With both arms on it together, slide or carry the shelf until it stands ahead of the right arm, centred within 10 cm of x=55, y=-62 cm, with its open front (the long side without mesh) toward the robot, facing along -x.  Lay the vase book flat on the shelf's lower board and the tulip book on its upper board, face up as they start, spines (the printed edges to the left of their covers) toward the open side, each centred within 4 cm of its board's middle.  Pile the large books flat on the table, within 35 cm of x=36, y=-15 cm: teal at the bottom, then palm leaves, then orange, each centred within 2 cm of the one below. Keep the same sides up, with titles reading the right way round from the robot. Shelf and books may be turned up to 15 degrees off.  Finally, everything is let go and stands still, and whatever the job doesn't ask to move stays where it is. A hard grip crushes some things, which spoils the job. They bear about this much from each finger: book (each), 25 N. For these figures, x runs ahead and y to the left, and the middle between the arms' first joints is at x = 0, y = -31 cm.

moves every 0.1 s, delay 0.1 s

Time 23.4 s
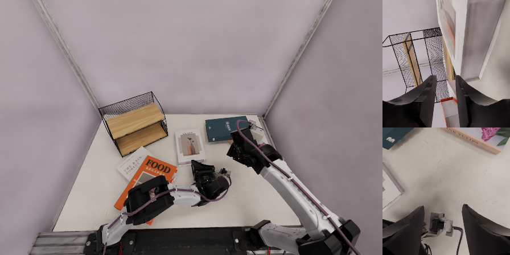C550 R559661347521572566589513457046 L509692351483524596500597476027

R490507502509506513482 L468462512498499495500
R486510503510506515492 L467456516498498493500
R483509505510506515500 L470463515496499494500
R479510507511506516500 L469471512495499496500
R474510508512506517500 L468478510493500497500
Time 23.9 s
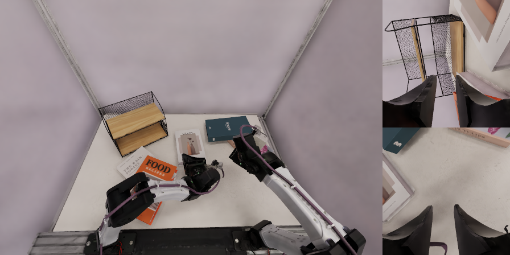C550 R557664346517569571583529452028 L497676355480524595509597477027

R473511508512505517500 L468480510493500498500
R472512508512506517500 L466477511493500497500
R471512509513507517500 L466475511493500496500
R471512509513507516500 L468477510493500496500
R471513509513508516500 L467478510493500497500
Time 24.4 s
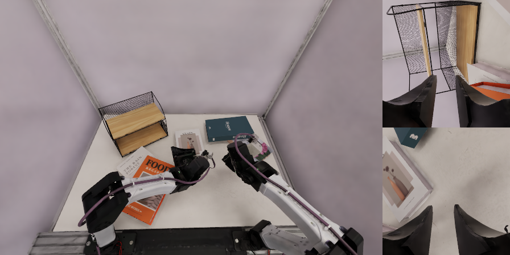C550 R547671346508564576574547452028 L483665358477530593514595473027

R472512511514510516500 L467479509493500497500
R472511511514510516500 L469479509493500497500
R472513512514511516500 L468477510493500496500
R472517512513511516500 L469474510494500496500
R473518511512511515500 L471472511494501495500
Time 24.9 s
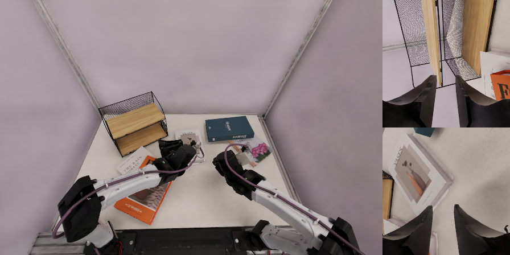C550 R536677347503556583561564454028 L469657360473536589518593468027

R473518511513511516500 L472467512495501494500
R473516511514511516500 L472465512495501493500
R474515511514511516500 L473466512495501493500
R474515510514511517500 L473467511495501494500
R474514511515511518500 L472467511495502495500
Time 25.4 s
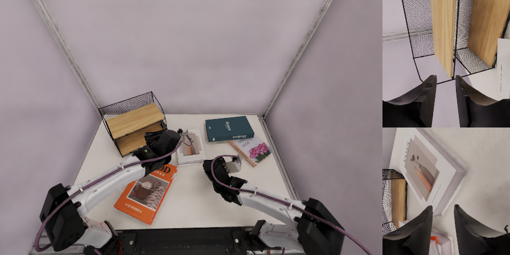C550 R524686348502549587547577456028 L455646363471541586525590465027

R479511509514510517500 L476471509496502495500
R480512509514510517500 L478472509497503496500
R482509508514510518500 L483475508497504497500
R484508508513510516500 L487478507498505498500
R487508506512509515500 L491481507499505499500
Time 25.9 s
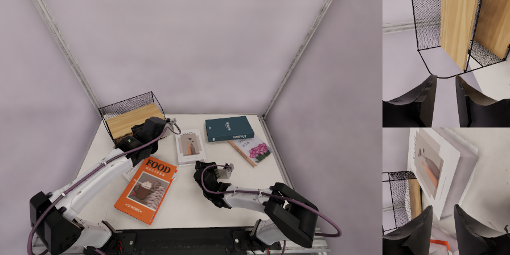C550 R515693351501539592529588462028 L445639366469546583530588463027

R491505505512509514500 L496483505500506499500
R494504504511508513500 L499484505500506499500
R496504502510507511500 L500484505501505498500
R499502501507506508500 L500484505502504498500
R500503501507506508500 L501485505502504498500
